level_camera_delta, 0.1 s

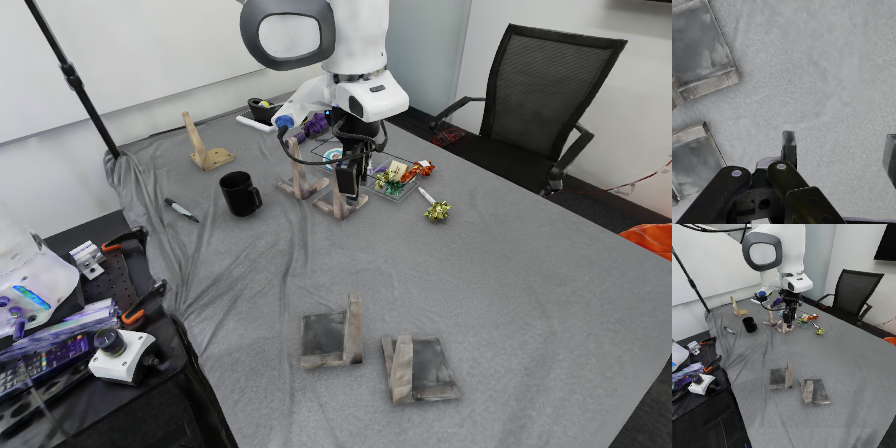R 15 370 490, 0 100 2, 31 -2 95, 56. Camera 611, -4 68 74, 100 6 0

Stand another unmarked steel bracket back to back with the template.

R485504417502478499501
